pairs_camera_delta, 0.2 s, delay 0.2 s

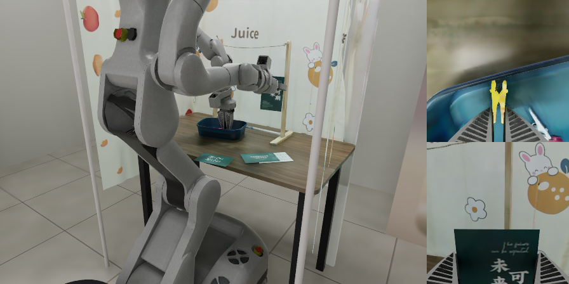R 251 -232 1275, 41 -6 91, 90 15 -40, 98. L 67 -60 1503, 10 90 44, -79 -20 58, 13. Camera 516, 0 -94 -35

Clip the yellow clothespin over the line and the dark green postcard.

R: position x=+0 y=+0 z=+0 rotation rx=+0.0 ry=+0.0 rz=+0.0 grip=-2 | L: position x=+4 y=-74 z=-21 rotation rx=+0.3 ry=-0.2 rz=-0.8 grip=-4
